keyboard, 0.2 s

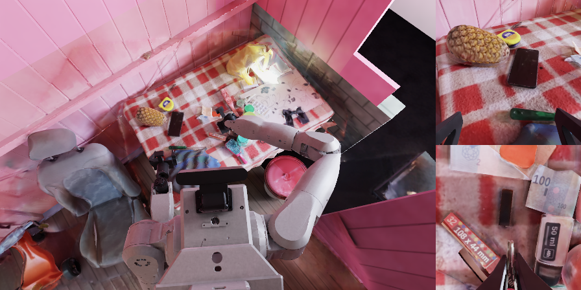R 23 1278 597, -14 94 32, 86 -5 50, 9. L -304 1225 425, -10 35 93, 99 1 10, 88. Camera 1365, -1 94 35, 100 2 0

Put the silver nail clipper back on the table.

R> d7 f19 w11 x6
